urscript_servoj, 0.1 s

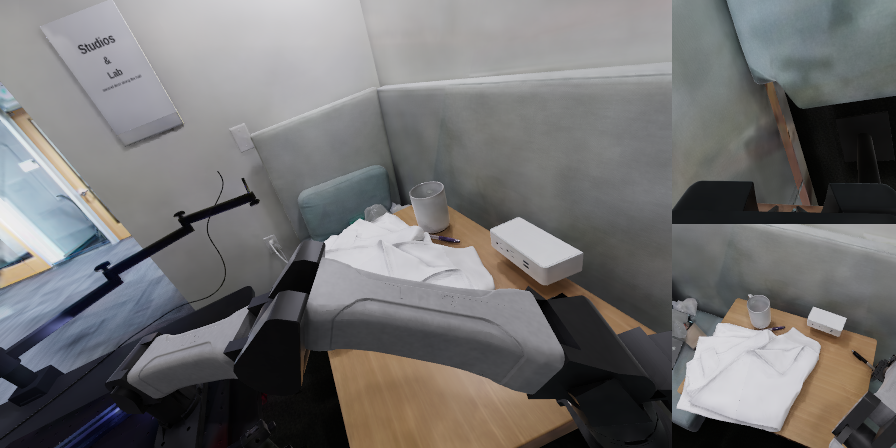R joints -31 169 144 -46 -2 84, 540 -261 -6, 29 -13 -95, -86 39 -32, 15. Camera 307 -357 477, 12 87 -47, 87 -32 -37
servoj([-0.5333, 2.9483, 2.5070, -0.8085, -0.0354, 1.4688])
rq_move(202)

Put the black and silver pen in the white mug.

servoj([-0.5356, 2.9227, 2.4978, -0.8028, -0.0480, 1.4684])
rq_move(203)
